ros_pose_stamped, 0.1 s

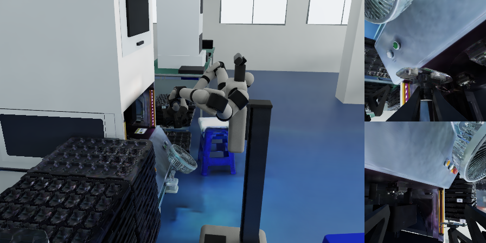R 372 -63 75, 40 71 -57, -88 48 -2, 88. L 386 111 147, 41 -33 -85, 77 62 13, 13. Camera 66 1790 782, 13 -93 -34, -99 -13 0
right_pose: {position: {x: 0.3720, y: -0.0626, z: 0.0755}, orientation: {x: -0.456, y: 0.761, z: 0.229, w: 0.400}}
right_gripper: {position: 0.0881}
left_pose: {position: {x: 0.3857, y: 0.1105, z: 0.1474}, orientation: {x: 0.430, y: 0.860, z: -0.058, w: 0.270}}
left_gripper: {position: 0.0131}

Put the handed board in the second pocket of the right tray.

right_pose: {position: {x: 0.3703, y: -0.0425, z: 0.0901}, orientation: {x: -0.482, y: 0.736, z: 0.251, w: 0.403}}
right_gripper: {position: 0.0897}
left_pose: {position: {x: 0.3806, y: 0.0769, z: 0.1311}, orientation: {x: 0.484, y: 0.834, z: -0.065, w: 0.256}}
left_gripper: {position: 0.0000}
